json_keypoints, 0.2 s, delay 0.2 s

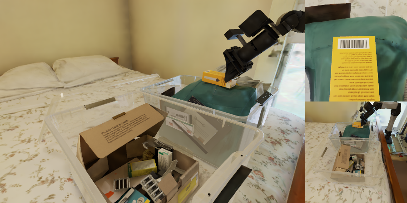R 374 114 253, 71 0 -71, -1 -100 0, 39. Camera 106 770 445, 68 -61 -41, -67 -74 -1
{"arm": {"points": [288.7, 114.1, 337.4, 374.0, 143.3, 252.8, 373.6, 84.0, 252.8]}}

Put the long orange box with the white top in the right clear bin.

{"arm": {"points": [288.4, 113.8, 337.8, 373.7, 155.6, 253.0, 373.1, 70.1, 253.3]}}
